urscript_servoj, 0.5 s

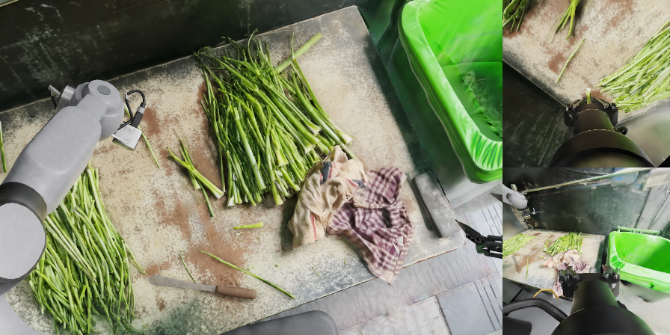R joints -131 53 109 123 51 -34 -52, 297 -436 196, 75 33 -57, 39 -92 -2, 88. L joints 124 72 -58 -73 -27 7 50, 646 283 62, 26 30 -92, -84 54 -6, 11. Camera 136 20 1163, 32 -7 -95, -21 -98 0
servoj([-2.2943, 0.9198, 1.9110, 2.1534, 0.8868, -0.5934, -0.9115]) # right
rq_move(0) # right
servoj([2.1585, 1.2615, -1.0081, -1.2717, -0.4678, 0.1200, 0.8748]) # left
rq_move(224) # left

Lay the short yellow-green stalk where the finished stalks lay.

servoj([1.9584, 1.2315, -1.0055, -1.7245, -0.3448, 0.1833, 0.7606]) # left
rq_move(245) # left
